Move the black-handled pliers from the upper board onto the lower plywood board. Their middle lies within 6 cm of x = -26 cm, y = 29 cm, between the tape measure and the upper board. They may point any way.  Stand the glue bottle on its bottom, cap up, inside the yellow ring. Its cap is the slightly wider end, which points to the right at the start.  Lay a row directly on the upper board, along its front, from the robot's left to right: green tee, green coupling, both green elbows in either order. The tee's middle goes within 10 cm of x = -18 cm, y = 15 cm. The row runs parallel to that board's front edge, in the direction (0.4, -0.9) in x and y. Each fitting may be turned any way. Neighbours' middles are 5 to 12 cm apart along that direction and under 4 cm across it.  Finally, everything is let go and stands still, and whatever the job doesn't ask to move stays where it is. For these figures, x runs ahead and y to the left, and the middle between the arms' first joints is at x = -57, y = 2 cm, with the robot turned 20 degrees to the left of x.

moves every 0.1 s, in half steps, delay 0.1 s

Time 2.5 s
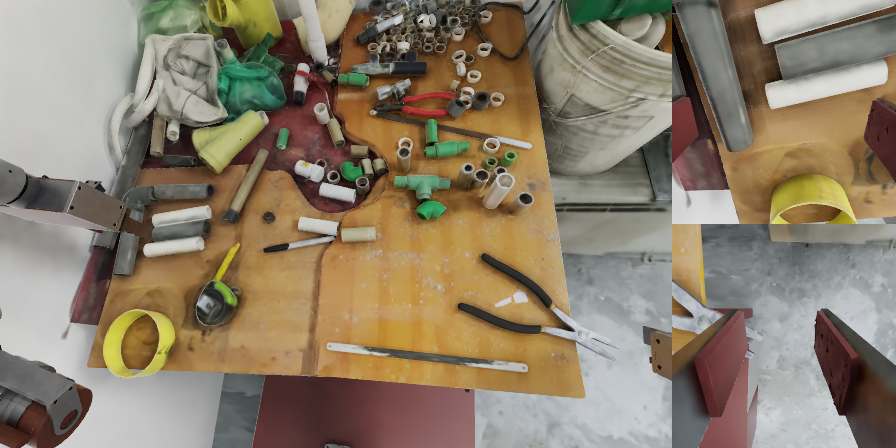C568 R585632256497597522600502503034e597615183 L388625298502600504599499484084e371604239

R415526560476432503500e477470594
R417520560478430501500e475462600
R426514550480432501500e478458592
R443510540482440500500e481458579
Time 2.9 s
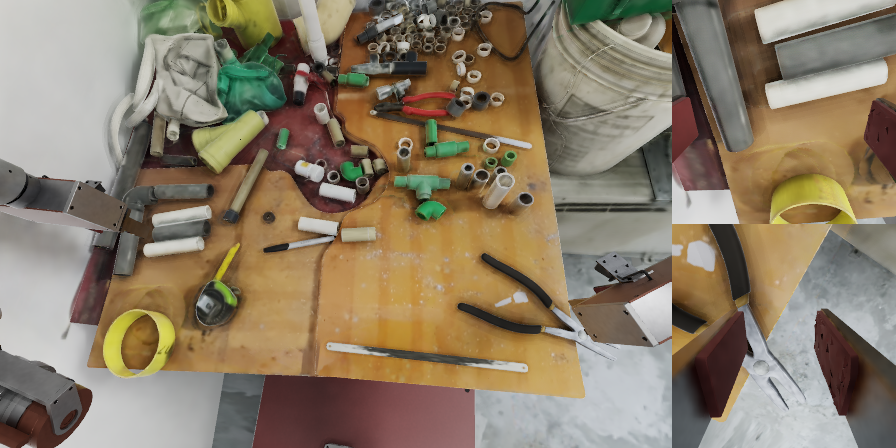C568 R566638269490600499581509558034e592608202 L388625298502600504599499484084e371604239

R459504528486456500500e484464561
R478500517492476499500e489476538
R493500507496492501500e496490515
hold
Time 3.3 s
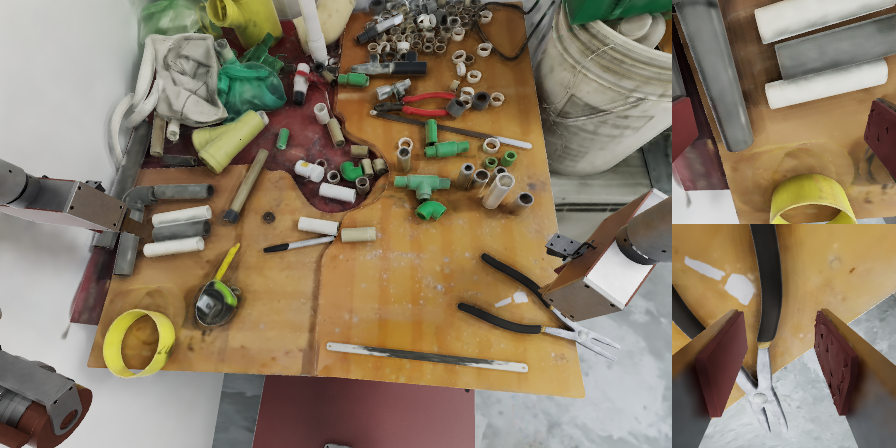C568 R562638272491599492571512569034e590603210 L388625298502600504599499484084e371604239

hold
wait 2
R494514497e497506494
R485536496e490514483
R483542494500502500500e487516482
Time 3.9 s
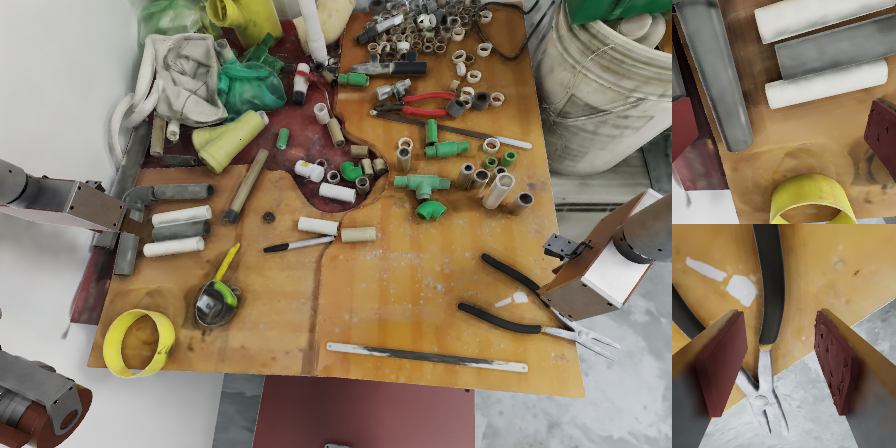C568 R560641272490599491571513569034e589604210 L388625298502600504599499484084e371604239

R491522495e494508489
R498504498
hold
hold
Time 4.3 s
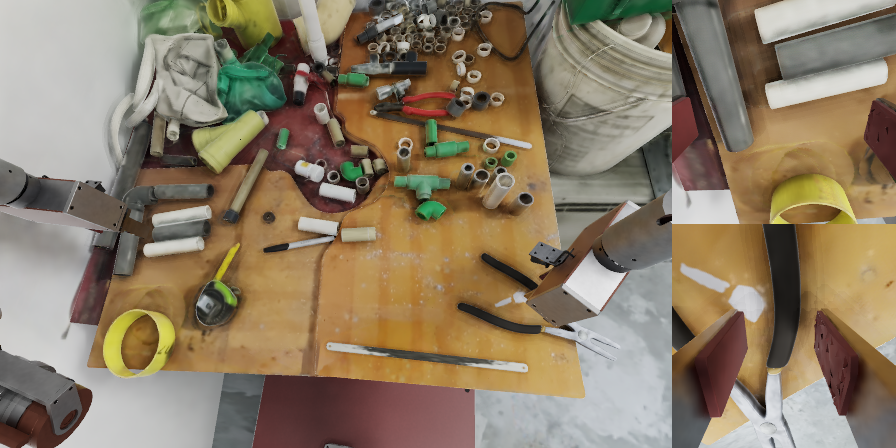C568 R559644271490599491571513569034e588605208 L388625298502600504599499484084e371604239

hold
R502502500
R504504499
R504504499
R502504500
R500504500
R500506500
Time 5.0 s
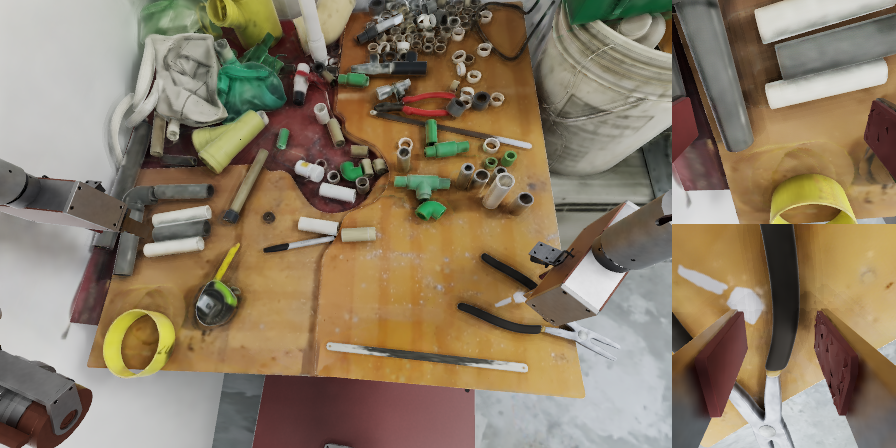C568 R559645271490599491571513569034e588605208 L388625298502600504599499484084e371604239

R500506500
R500506498
R500504498
R500504500
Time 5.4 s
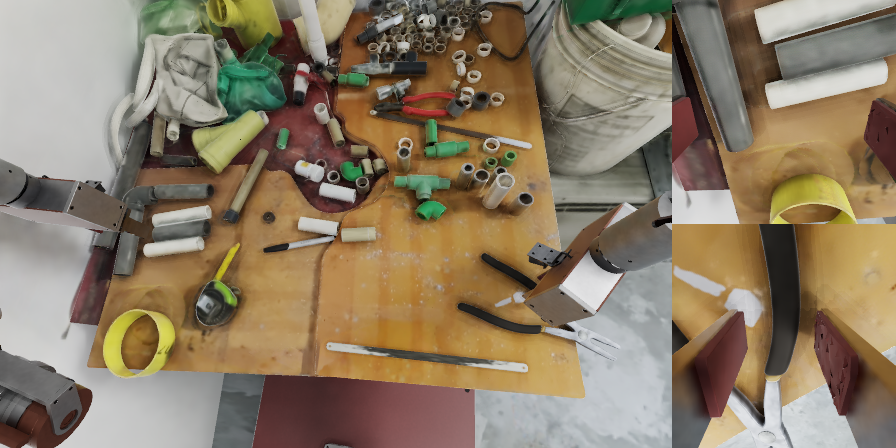C568 R559646271490599491571514569034e588606207 L388625298502600504599499484084e371604239

R500506500
R500506498
hold
hold
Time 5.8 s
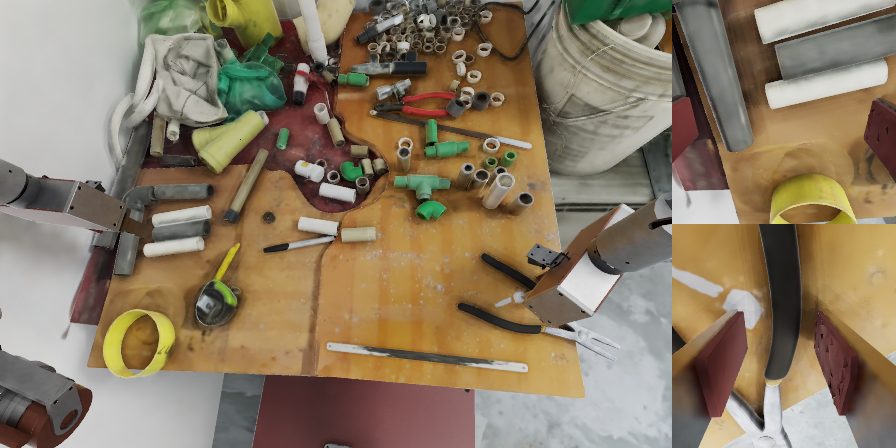C568 R559647271490599491571514569034e588606207 L388625298502600504599499484084e371604239

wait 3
R500500500500498500493
R500500500500498500493
R500500500500500500485
R500500500500500500485
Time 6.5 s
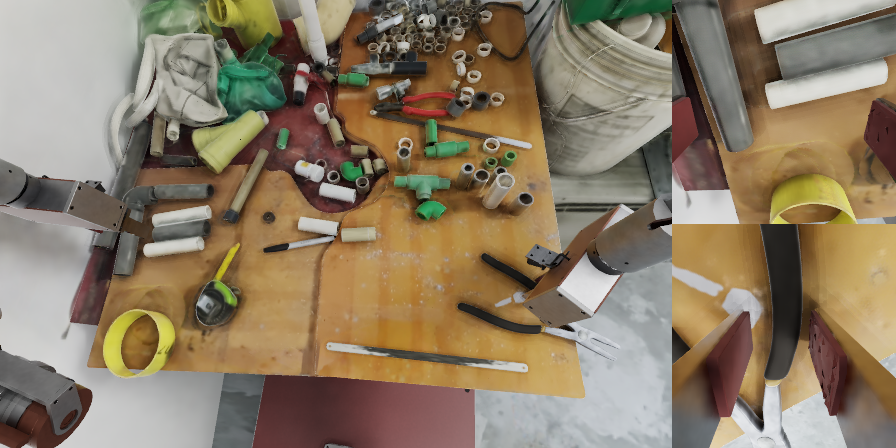C568 R559647271490599491571513569021e588606207 L388625298502600504599499484084e371604239

R500500502500500500487
R500500500500500500489
R500500500500500500490
R500500500500500500494
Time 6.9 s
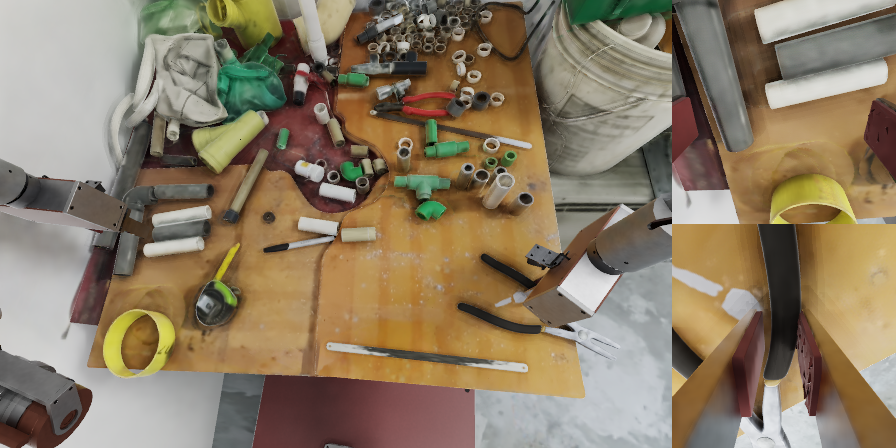C568 R559647271490599491571514569016e588606207 L388625298502600504599499484084e371604239

R500500500500500500494
R496488501500500500493
R492478499
R492474499
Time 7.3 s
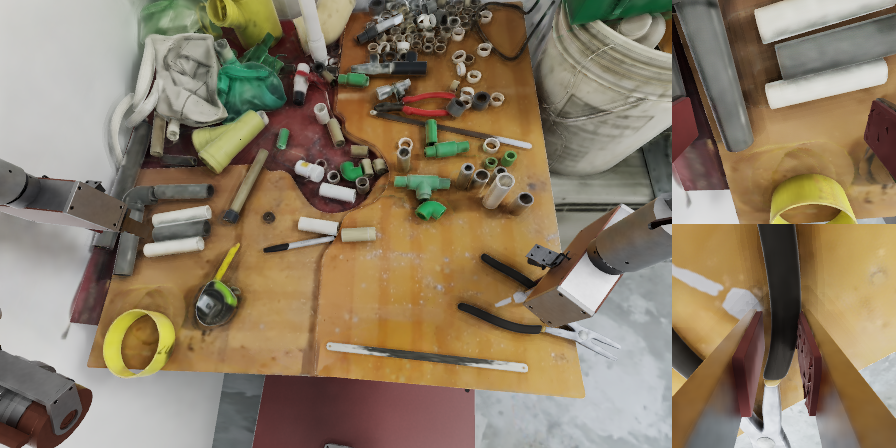C568 R559646270490599491571513569016e588606208 L388625298502600504599499484084e371604239

R492472501
R492474501
R492476499
R496486499
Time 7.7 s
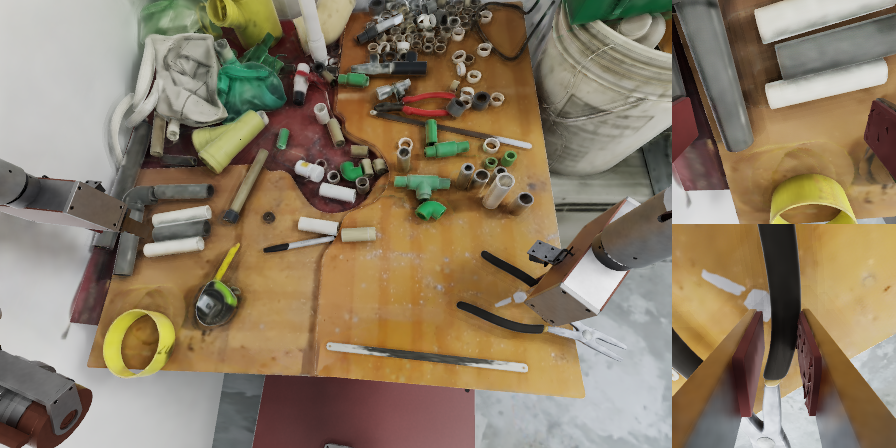C568 R557640270491599491571513569016e587604210 L388625298502600504599499484084e371604239

hold
hold
hold
R496500501e498500502
R486500504500502500490e495498505
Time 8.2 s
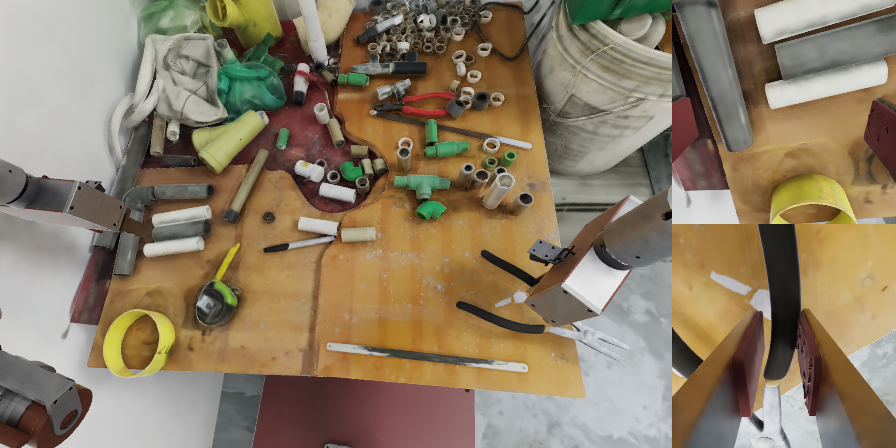C568 R557640270491599491571513569016e586604211 L388625298502600504599499484084e371604239

R471500508500506500490e487496508
R455500510500510500490e481496511
R441500512500512500490e476494513
R431498513500514502490e472492516
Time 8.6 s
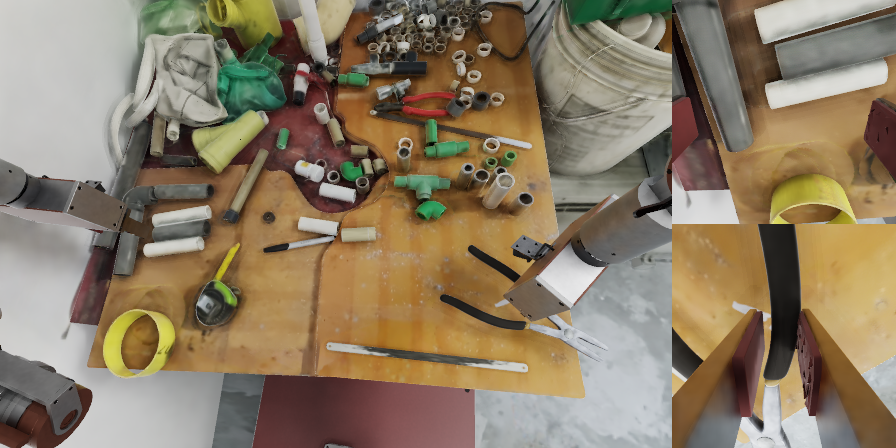C568 R548639272490599491576513563016e582603213 L388625298502600504599499484084e371604239

R421498513502516502490e468490517
R413498512502518500490e462488519
R404496509500520500490e459486522
R398494506500520502490e455484522
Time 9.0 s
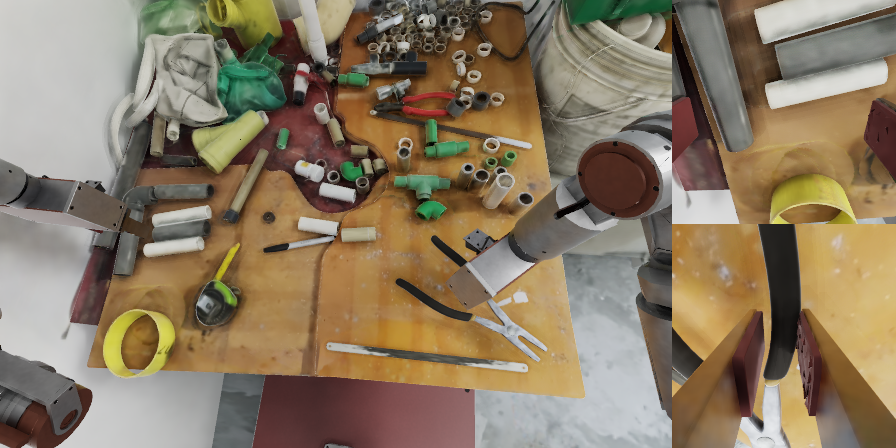C568 R530639275488599494585513551016e575600217 L388625298502600504599499484084e371604239

R396494504500522502490e455482522
R393494501498524500490e453480523
R393494497500524500490e450478521
R394494492500526500490e452478519
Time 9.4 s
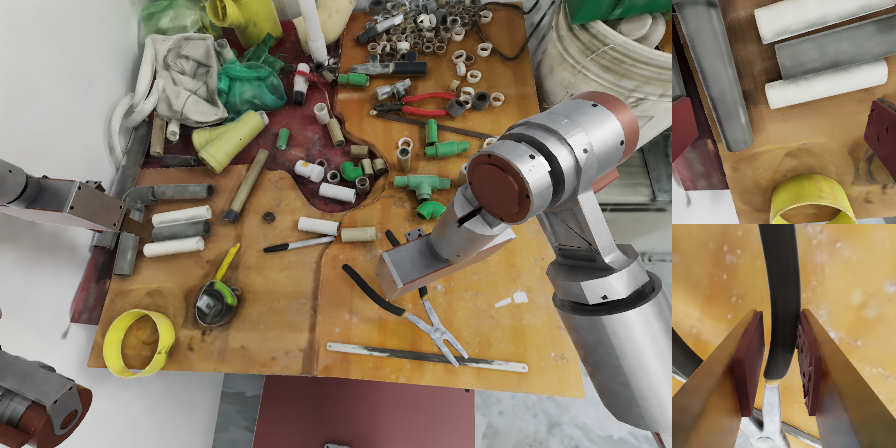C568 R507638275486599496593514533016e565596221 L388625298502600504599499484084e371604239

R397494488500526500490e452476519
R403496485500526500490e452476517
R407496484500526498490e454476514
R413496482500526498490e454474514
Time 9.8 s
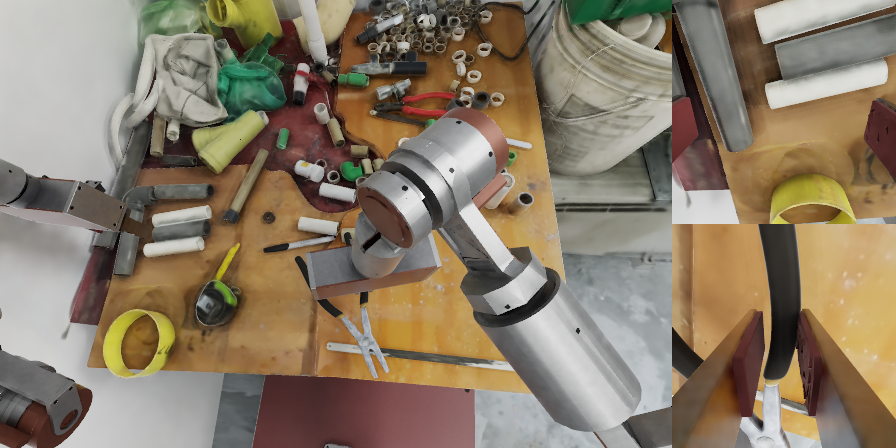C568 R486637272486599498598514511016e555591225 L388625298502600504599499484084e371604239

R419498481500524500490e457476510
R427500482500524500490e461478507
R435498483500522498490e463478507
R443500484502520498490e467480507
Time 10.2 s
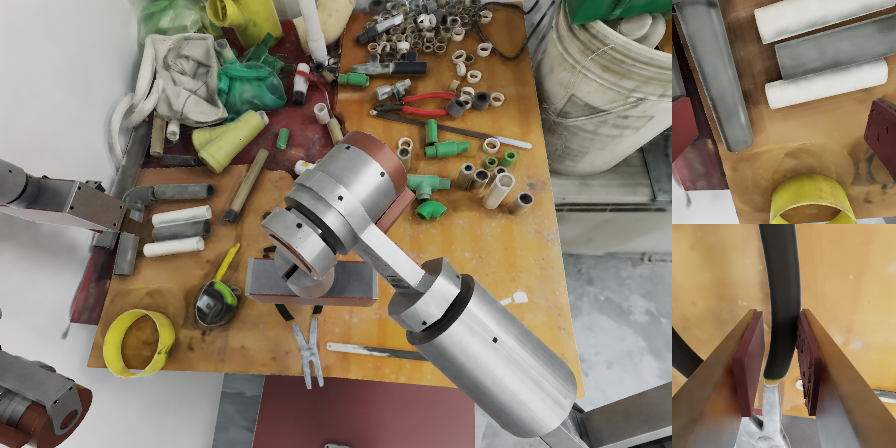C568 R470637268486599501599514492016e547587227 L388625298502600504599499484084e371604239

R452500486502518500490e474484504
R460500487500514500490e478486503
R468500490500512500490e482488502
R479500493502510500490e488492502
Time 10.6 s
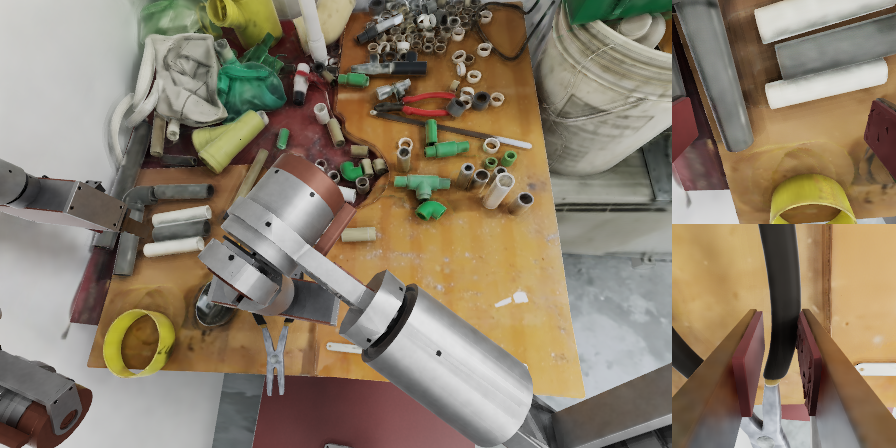C568 R461637266487599503597514480016e541583228 L388625298502600504599499484084e371604239

R489500495e494496501
R496500499e498498500
hold
hold
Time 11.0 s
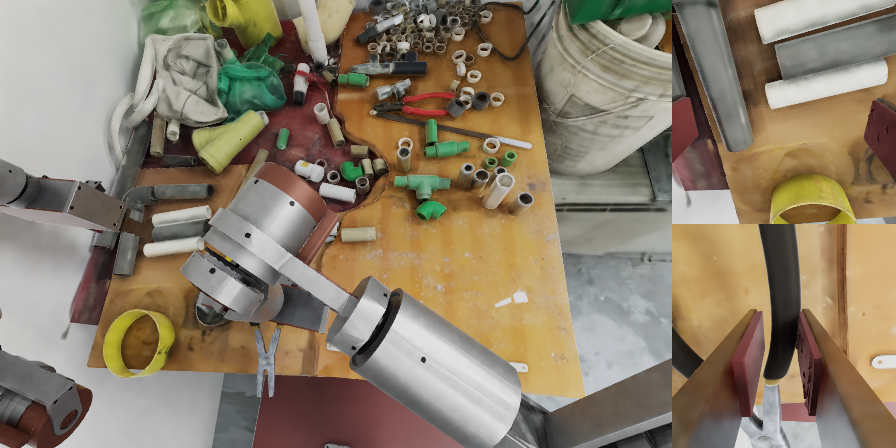C568 R459637265487599504597513478016e540583227 L388625298502600504599499484084e371604239

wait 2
R498524500e499508492
R496570499e497524480
R497580496e499528478
R499540496e498514488
R500508498
